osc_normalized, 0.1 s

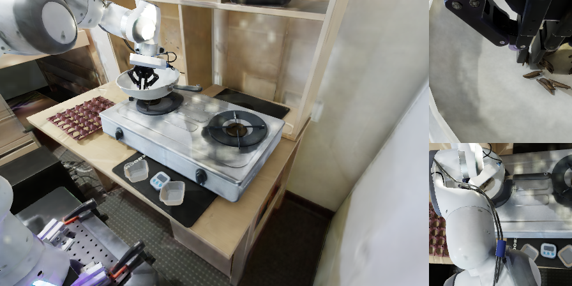R 636 325 165, -24 18 -96, 73 -61 -30, 13. Camera 101 -466 624, 61 44 -65, 58 -81 -1

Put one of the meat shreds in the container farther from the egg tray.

[0.000, 0.000, 0.000, 0.000, 0.000, 0.000, 0.72]
